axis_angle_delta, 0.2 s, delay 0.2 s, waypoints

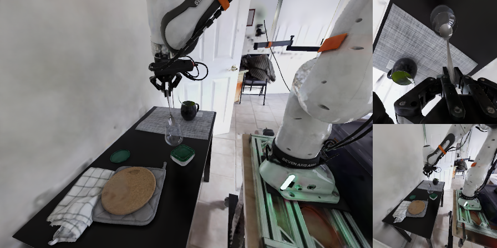R 482 -132 258, 16 -23 -96, 80 60 -1, 14. Camera 208 414 479, 28 -80 -54, -95 -30 -4

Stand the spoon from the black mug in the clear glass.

position: -0.6 0.3 -7.5; rotation: 0.94 0.01 -0.33 0.5; gripper: 0.0
